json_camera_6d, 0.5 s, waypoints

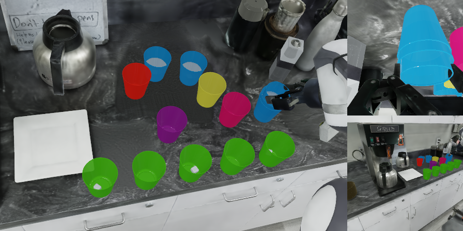R 282 -58 984, -51 -3 86, -78 45 -44, 70. Camera 854, 15 -53 -83
{"arm": {"position": [0.282, -0.058, 0.984], "rotation": [0.376, 0.891, 0.255, -0.776, 0.453, -0.438], "gripper": 0.070}}

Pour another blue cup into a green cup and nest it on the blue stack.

{"arm": {"position": [0.285, -0.057, 0.981], "rotation": [0.359, 0.897, 0.259, -0.785, 0.440, -0.436], "gripper": 0.031}}
